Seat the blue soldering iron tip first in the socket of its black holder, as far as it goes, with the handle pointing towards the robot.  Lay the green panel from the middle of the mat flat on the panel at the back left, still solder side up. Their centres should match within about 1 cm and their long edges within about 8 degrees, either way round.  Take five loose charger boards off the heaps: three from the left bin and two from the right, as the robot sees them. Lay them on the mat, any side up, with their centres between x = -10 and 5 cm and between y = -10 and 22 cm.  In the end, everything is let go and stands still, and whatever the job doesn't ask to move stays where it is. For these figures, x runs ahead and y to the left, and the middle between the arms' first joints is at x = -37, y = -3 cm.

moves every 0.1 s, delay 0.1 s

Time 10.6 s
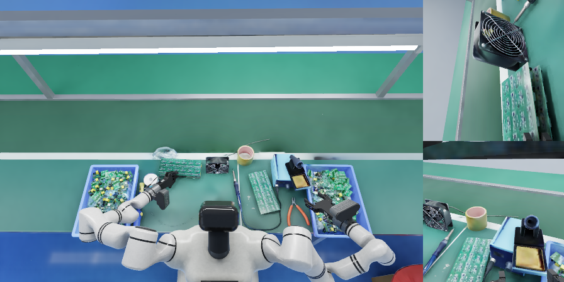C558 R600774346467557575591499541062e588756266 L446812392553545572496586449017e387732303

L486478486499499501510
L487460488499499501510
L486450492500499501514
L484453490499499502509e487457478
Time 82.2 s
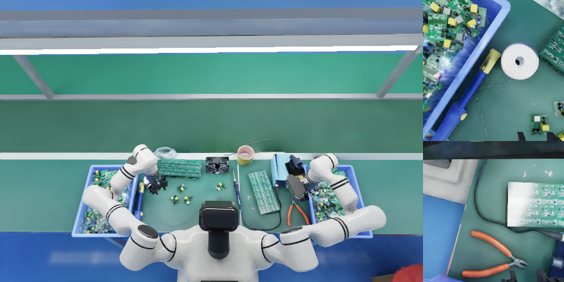C558 R591792353497600500471499596033e615716306 L432789359499600500582501557033e397725327

R514501499
R515501498
R515501498500502500500
R516501499
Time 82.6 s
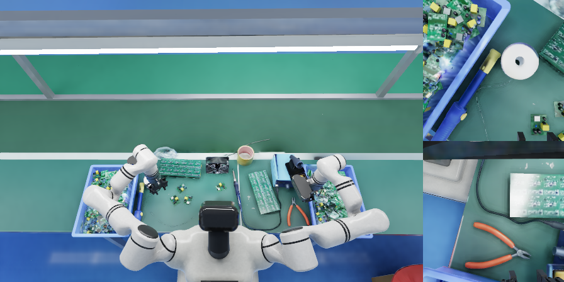C558 R597793353497600500472499596033e616715303 L432789359499600500582501557033e397725327

R514500499
R514500499500502501500
R515501498
R516501498
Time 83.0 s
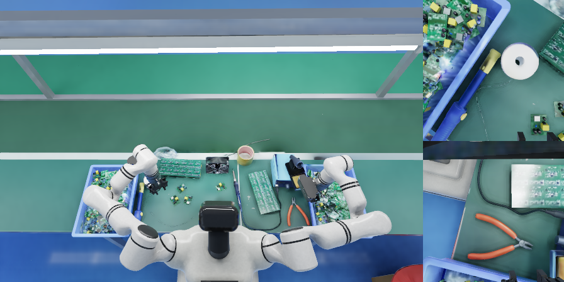C558 R603793353496600500473499596033e616714301 L432789359499600500582501557033e397725327

R515501498499502501500
R513501498
R513501498
R515501498500502500500
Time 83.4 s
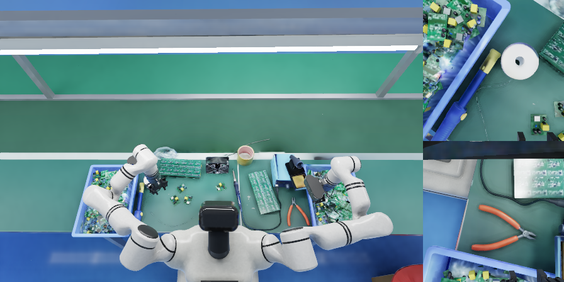C558 R608793352495600500475499597033e617714300 L432789359499600500582501557033e397725327

R516501498
R515501499
R514501499500502501500
R514501498
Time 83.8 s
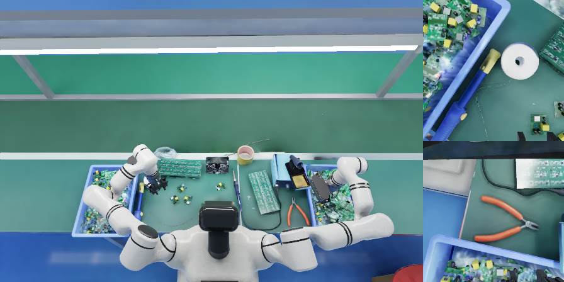C558 R614794352495600500476499597033e617713299 L432789359499600500582501557033e397725327

R513501498
R513501498
R512500499500502500500
R511500499
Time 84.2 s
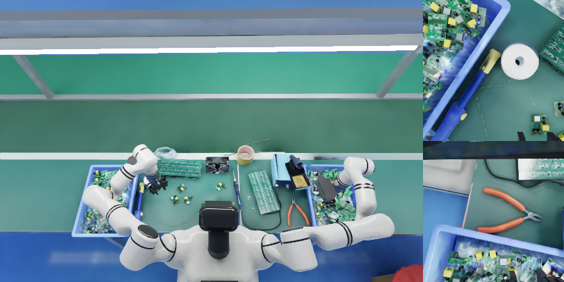C558 R619794351494600500477499597033e617713299 L432789359499600500582501557033e397725327

R509500500
R507500500
R507500500
R507500500500501500500
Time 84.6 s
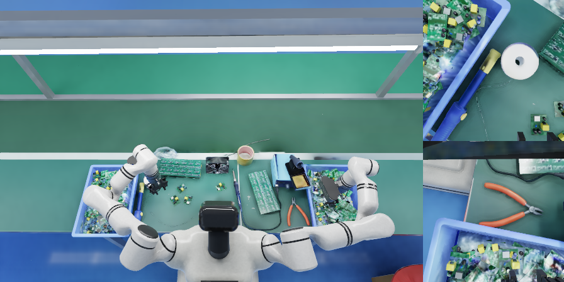C558 R623794350494600500478499598033e617713299 L432789359499600500582501557033e397725327

R507500500
R506500500
R506500500
R506500500500501500500
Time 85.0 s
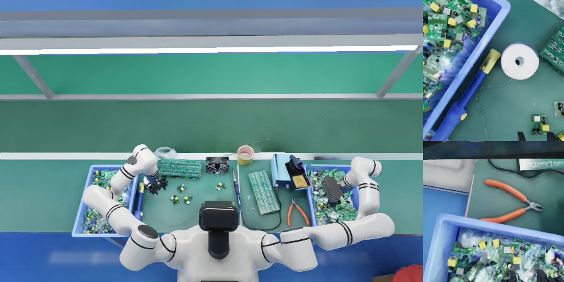C558 R625794350493600500479499598033e617713299 L432789359499600500582501557033e397725327

R506500500
R505500500
R505500500
R506500500
